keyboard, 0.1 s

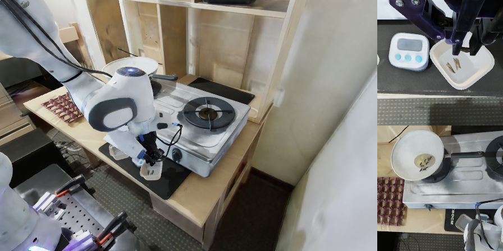R -141 546 436, 0 100 -1, 81 0 -59, 18. Camera 624, 0 65 76, 100 1 0

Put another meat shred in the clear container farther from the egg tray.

> x1
